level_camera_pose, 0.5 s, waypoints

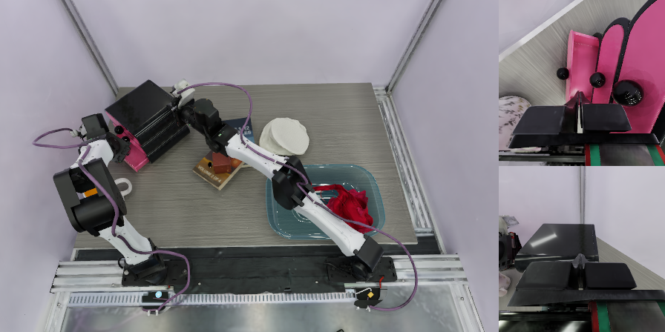R -275 751 677, -77 -5 63, 63 1 77, 0. L -443 866 570, -25 79 56, 54 -37 76, 0. Camera 951, -1 86 51, 100 1 0
R431688419423495563563501577000 L389716393475579556554463576000

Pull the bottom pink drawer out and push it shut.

R431695419423503563563501577000 L388716392471578555554466577000
